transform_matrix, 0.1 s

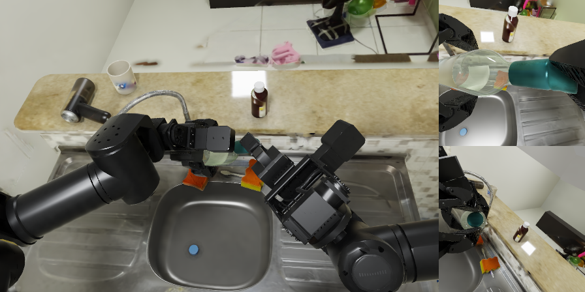R 513 43 511, 80 37 -48, -16 -64 -75, 30. L 577 137 397, 45 -33 -83, -87 3 -49, 77. Camera 97 10 1067, 59 15 -80, 10 -99 -11
right matrix: 0.583 -0.155 0.798 0.513 -0.675 -0.638 0.369 0.043 0.452 -0.754 -0.477 0.511; gripper: 0.030
left matrix: -0.188 -0.872 0.453 0.577 -0.944 0.032 -0.329 0.137 0.273 -0.489 -0.829 0.397; gripper: 0.077

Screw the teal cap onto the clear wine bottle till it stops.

right matrix: 0.558 -0.298 0.774 0.511 -0.757 -0.566 0.328 0.046 0.341 -0.769 -0.542 0.510; gripper: 0.000
left gripper: 0.035
